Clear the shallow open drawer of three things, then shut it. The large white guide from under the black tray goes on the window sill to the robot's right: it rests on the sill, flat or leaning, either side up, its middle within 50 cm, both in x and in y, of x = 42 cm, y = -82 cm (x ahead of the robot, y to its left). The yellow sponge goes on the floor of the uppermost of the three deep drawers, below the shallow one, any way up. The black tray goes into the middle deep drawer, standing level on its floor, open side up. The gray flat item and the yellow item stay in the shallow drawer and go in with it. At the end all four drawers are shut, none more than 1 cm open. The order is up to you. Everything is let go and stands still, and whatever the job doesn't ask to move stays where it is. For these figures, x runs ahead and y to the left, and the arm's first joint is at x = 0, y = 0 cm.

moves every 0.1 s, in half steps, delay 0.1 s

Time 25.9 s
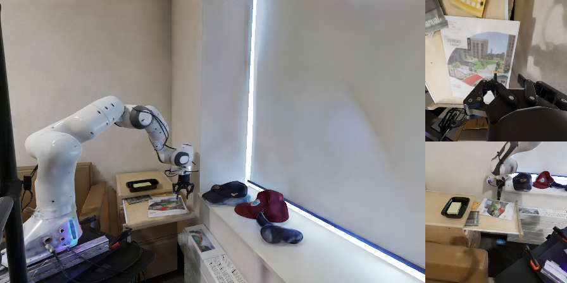C507 R454637570492600496593509535058e408503489

R496518504500516508500
R496510506500514508500
R496506506500514506500
R496504506500514506500
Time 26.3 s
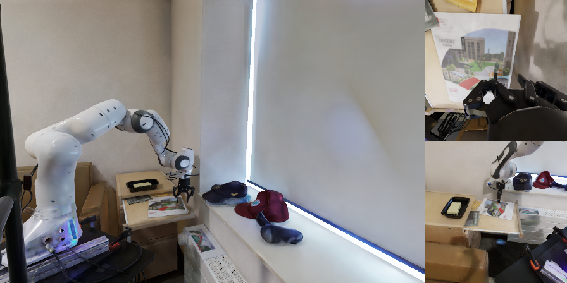C507 R455642570491599496594510533058e408507490

R494504504500512506500
R494502504500512506500
R492496504500512506500
R492492506500512506500
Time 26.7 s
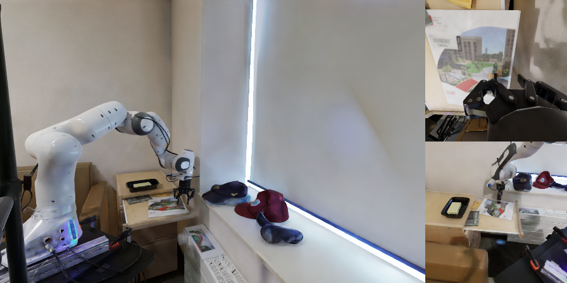C507 R456644570491599495594510531058e409510491

R492492504500512506500
R490492502500510508500
R490492502500510508500
R490492502500510508500
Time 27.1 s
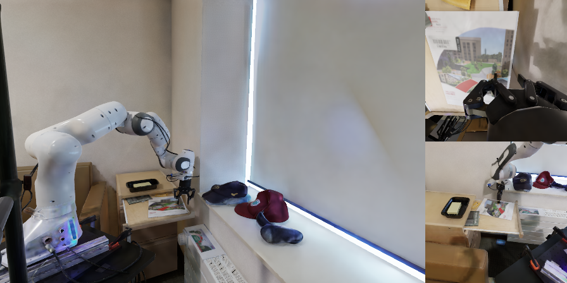C507 R456644570491599495595510530058e409510491

R492492502500508506500
R494490502500506504500
R496492500
R498494500
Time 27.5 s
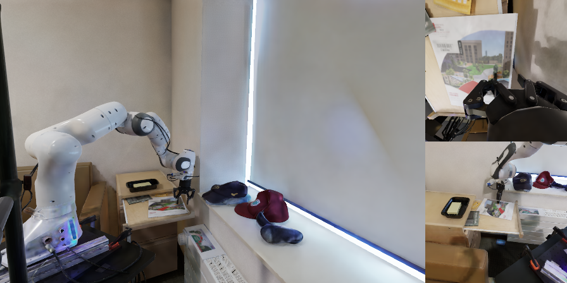C507 R455644571488599496595513527058e409510491

R498494498
R498496498
R498496498
R498496498
R498496498
R498496498
R498496498
R498496498
R498496498
R498496498
R498498496
R498498496
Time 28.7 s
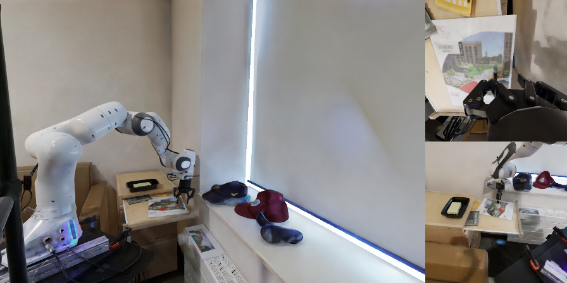C507 R455643571488599496596513526058e409510491

R498500496
R498500496
hold
hold
hold
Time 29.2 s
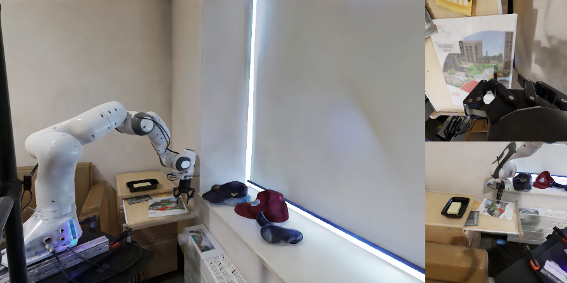C507 R455643570488599496596513526058e409510491

hold
hold
hold
R500500502502498500460
R500500502502498500460
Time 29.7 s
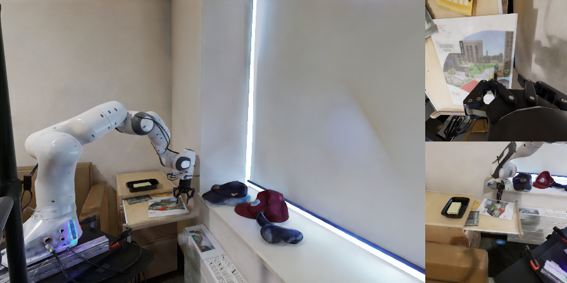C507 R454643570487599496596513526057e409510490

R502500502502498500460
R502502502502498498460
R502502502500498498462
R502502502500498498471
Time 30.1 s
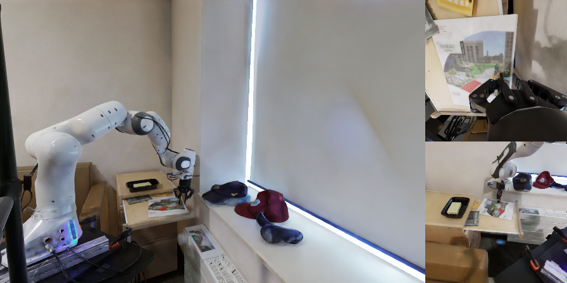C507 R454643570487599496596514526024e409509490

R504504500500498498480
R502506498500498498489
R502506498500500498490
R502506498500500498490
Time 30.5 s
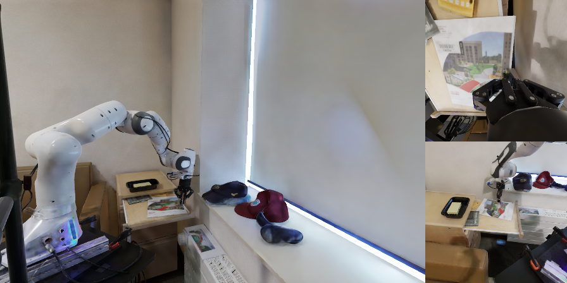C507 R454642571487599496596513526010e409509490

R502506498500500498490
R502506500
R502506500
R502506500
